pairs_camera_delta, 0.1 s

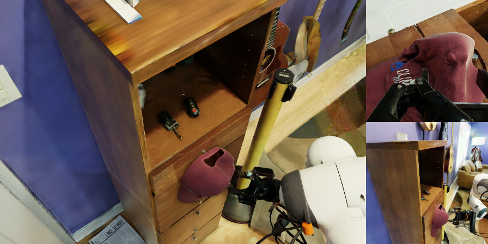R 153 179 998, -95 -23 -20, 30 -80 -52, 63. Camera 764, 1 -56 -83

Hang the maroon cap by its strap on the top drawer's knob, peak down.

position x=+36 y=+10 z=-2 rotation rx=+0.0 ry=-1.1 rz=+2.0 grip=-1
